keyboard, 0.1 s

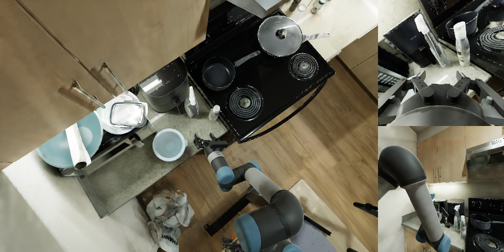R 83 1209 190, -31 56 77, 91 40 7, 85. Camera 1371, 0 98 19, 100 0 0

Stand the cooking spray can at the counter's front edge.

> d12 f1 w11 i1 q1 l3 x1
